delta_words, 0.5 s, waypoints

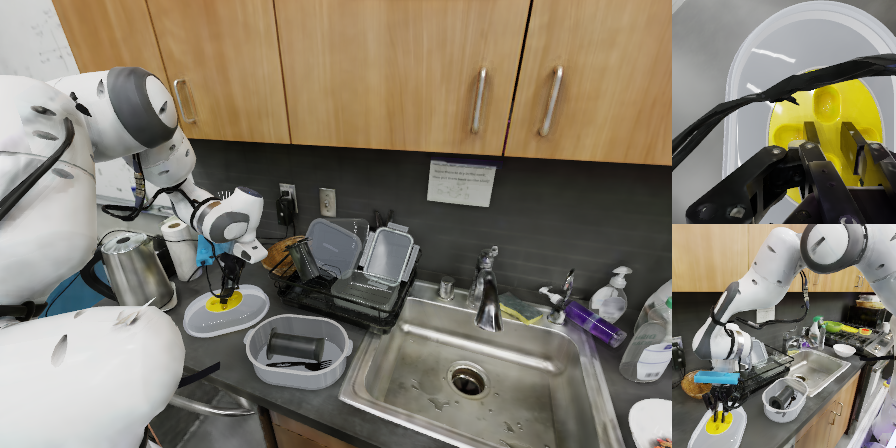R -371 629 752, -38 92 -12, -31 0 95, 24. Camera 697, -3 47 88, 100 6 0

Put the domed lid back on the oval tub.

R right 4 up 69 near 2 tipaway 0 close 23
